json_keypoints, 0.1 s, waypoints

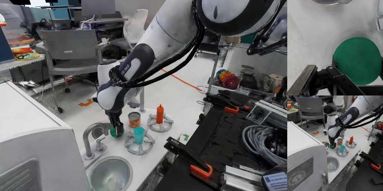R 696 26 29, 0 0 -100, -91 41 0, 57. Camera 240 375 568, 54 -66 -52, -77 -63 0
{"arm": {"points": [695.8, 26.0, 148.6, 731.0, 9.9, 28.6, 660.3, 41.3, 28.6]}}

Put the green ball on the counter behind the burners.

{"arm": {"points": [696.1, 24.2, 148.7, 712.9, 16.9, 28.7, 679.0, 32.1, 28.8]}}
